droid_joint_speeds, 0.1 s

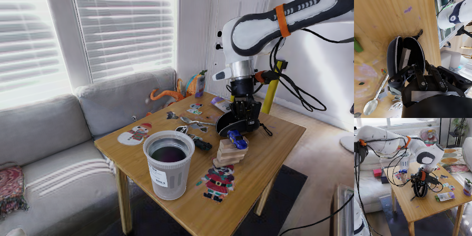R joints 6 3 -13 -116 11 95 -66, 455 -10 48, -37 23 -90, -75 50 43, 27. Camera 336 590 430, 48 -71 -52, -83 -57 1

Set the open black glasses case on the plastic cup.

[0.00, -0.01, 0.00, 0.01, 0.00, 0.01, 0.00, 1.00]
